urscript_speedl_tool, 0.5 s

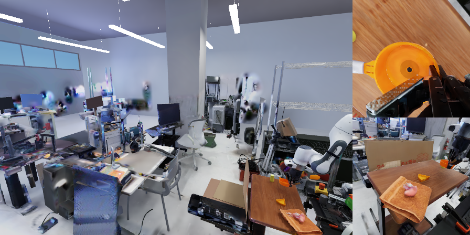R 898 800 1141, -8 99 14, 35 16 -92, 5. Camera 888, 0 22 98, 100 0 0

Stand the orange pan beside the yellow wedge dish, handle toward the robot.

speedl(in_tool([-0.038, -0.019, 0.005, -0.01, 0.11, 0.68]), a=5)
rq_move(254)
